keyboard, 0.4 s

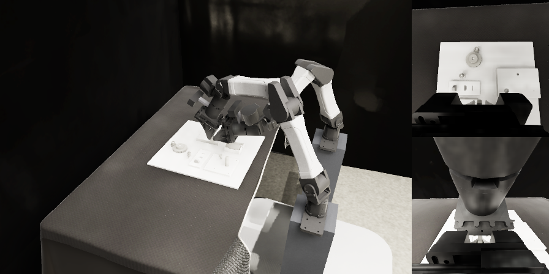R 43 733 1150, -89 24 39, 40 -1 92, 9. L 23 727 1161, -41 89 17, 39 0 92, 26. Camera 819, 0 53 85, 100 0 0

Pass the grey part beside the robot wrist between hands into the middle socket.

R> x9 L> r1 w1
